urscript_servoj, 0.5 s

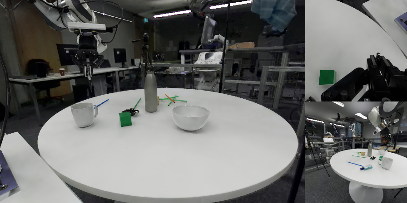R joints 32 0 -14 -127 -22 91 -30, 377 22 243, -39 -54 -74, -83 56 3, 12. Camera 61 -571 304, 73 62 -28, 64 -77 -2
servoj([0.5661, -0.0048, -0.2383, -2.2177, -0.3864, 1.5816, -0.5288])
rq_move(221)

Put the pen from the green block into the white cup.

servoj([0.6258, 0.1357, -0.1838, -2.1225, -0.4002, 1.3935, -0.4101])
rq_move(254)
